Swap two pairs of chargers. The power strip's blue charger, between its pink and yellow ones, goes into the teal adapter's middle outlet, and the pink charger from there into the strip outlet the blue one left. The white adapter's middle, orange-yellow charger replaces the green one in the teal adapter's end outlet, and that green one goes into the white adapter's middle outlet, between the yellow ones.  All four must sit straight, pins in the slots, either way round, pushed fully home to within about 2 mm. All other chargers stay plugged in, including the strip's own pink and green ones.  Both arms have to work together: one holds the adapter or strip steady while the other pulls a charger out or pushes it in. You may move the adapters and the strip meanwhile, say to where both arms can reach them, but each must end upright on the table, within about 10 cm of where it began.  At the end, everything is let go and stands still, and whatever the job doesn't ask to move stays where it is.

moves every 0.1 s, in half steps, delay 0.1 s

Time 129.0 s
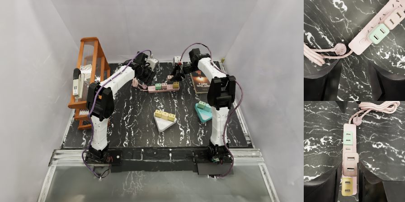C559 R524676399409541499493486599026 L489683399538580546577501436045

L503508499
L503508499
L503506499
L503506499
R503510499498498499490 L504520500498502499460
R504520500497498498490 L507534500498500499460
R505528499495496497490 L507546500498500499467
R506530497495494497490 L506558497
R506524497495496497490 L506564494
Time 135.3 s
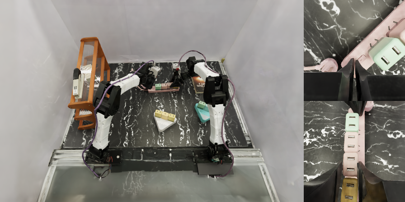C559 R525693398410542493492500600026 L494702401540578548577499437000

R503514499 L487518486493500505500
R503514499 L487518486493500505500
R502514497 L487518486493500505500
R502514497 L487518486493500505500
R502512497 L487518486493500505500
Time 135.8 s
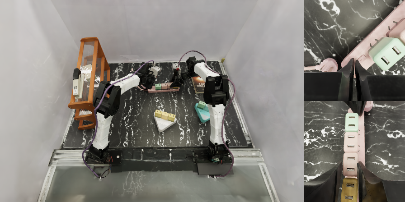C559 R525693398409542493492501600026 L494702401540578548577499437000

R503512499 L487518486493500505500
R503512499 L487518486493500505500
R503512499 L487518486493500505500
R503512499 L487518486493500505500
R503510499 L487518486493500505500
R503510499 L487518486493500505500
R503508499 L487518486493500505500
R503508499 L487518486493500505500
R502508501 L487518486493500505500
R500508500 L487518486493500505500
R500508500 L487518486493500505500
R502508501 L487518486493500505500
R502508501 L487518486493500505500
R502508501 L487518486493500505500
R500508500 L487518486493500505500
R502506501 L487518486493500505500
R502506501 L487518486493500505500
R502506501 L487518486493500505500
R501506498 L487518486493500505500
R501506498 L487518486493500505500
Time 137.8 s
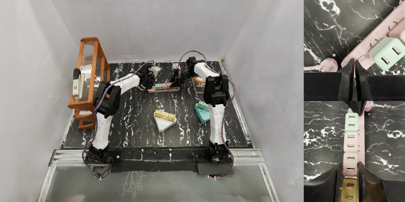C559 R525693398409542493492501600026 L494702401540578548577499437000

R505524499497500494490 L489520482492502507500
R510542494494502490490 L491522479492504507500
R517560491491502483490 L490524478489504507500
R523578488489502480490 L488528477489504507500
R527586481486502476490 L486530476488504509500
R534604478483502469490 L486534473486504508500
R539620472480502463490 L484536472485504510500
R547638467476502458490 L483540469485504510500
R554656462473502452490 L481542468484504512500
R561672455469502445490 L482546467482504511500
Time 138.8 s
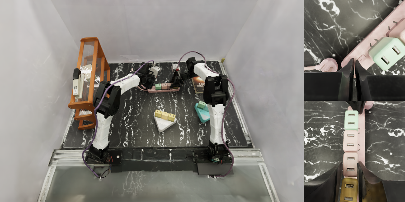C559 R525695398410543492492502600026 L494702401540578548577499437000

R570688448467502441490 L481548466481504512500
R577700443466502434490 L480552463481504512500
R585708438464500431490 L478554462481504512500
R590720432463500425490 L476556461479504513500
R590720432463500425490 L476556461479504513500
R590718432463500425490 L479556460479504513500
R569676450471502442490 L481548466481504512500
R550632466479502456490 L483540469485504510500
R533588480488502470490 L486532473486504508500
R517544491495500485490 L488526477489504507500
R506524497499500495490 L493510484493504505500
R497496501502500504490 L499494495499504502500
L499494495
L497494494
L497494494
L497496494
L497494494
L498496492
L498496492
L497496494
L497494494
L497494494
L497494494
L497494494
L497496494
R499502497502500501515 L499480495
R499502497502500501515 L498464499500502500500
R499502497502500501515 L490438497
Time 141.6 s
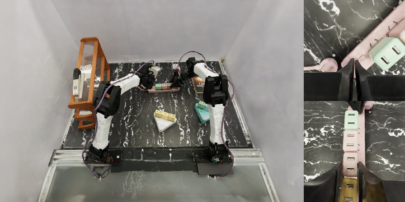C559 R526698398412547492493504600038 L494702401540578548577499437000

R489476503506498510500 L482414494
R486446508508498514500 L484378468505508503500
R488432509509498512500 L493342445513518505500
R488416509509498512500 L521318420527534506500
R488400509512498511500 L547312407537546508500
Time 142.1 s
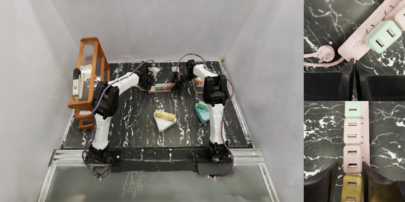C559 R527700397413548491493506600040 L492695393537583541575500433000

R493374508521500512500 L578342402545558510500
R500352500528500512500 L594378406547564515500
R532340489525508505500 L606416418548566516500
R563336479519516499500 L615432433552566518500
R597364464506524494500 L625436441555566513500
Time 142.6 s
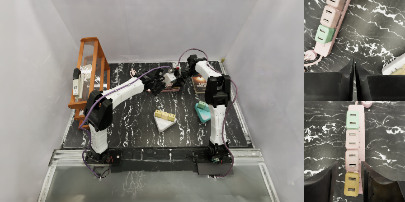C559 R529685397413549497495497600040 L511682371545581538541518411000

R616398452493530489500 L639430449560566507500
R618434432482532487500 L647438454559562502500
R613454417478532487500 L653448459558560499500
R603464407478530487500 L659458470555554497500
R596466406480530486500 L665452478553550492500
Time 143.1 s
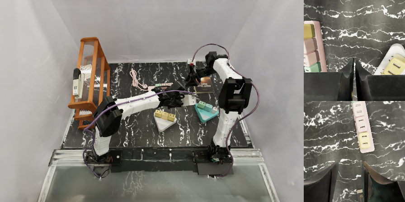C559 R554678387420559509517508598040 L536687353550580533498540408000

R585474409482526487500 L665450492550542485500
R575482411483526490500 L662452497545536482500
R559492419486522492500 L646458504539530481500
R548500426487520495500 L632460507534524481500
R534500437491516495500 L610456510530520480500
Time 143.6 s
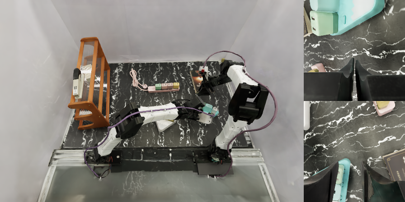C559 R570682370427568512534520592040 L560696345556576532474553419000

R527498449495514497500 L597448512526516478500
R518494462499510497500 L583436513525512477500
R512490475503508499500 L575430514523510476500
R505480491509506501500 L560420516520506474500
R500474500511504502500 L551414520517504475500
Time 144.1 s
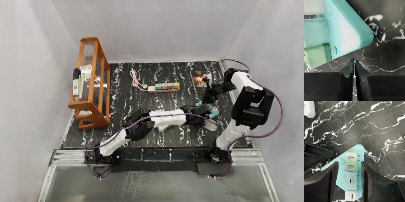C559 R574687361431571510540527588040 L569703343558575532467557425000

R499468506512502503500 L542410524514502476500
R496466507514502504500 L539410525514502476500
R496466507511502504500 L539412525514502476500
R496466507511502504500 L539412525514502476500
R494470506511502504500 L535418523513500478500
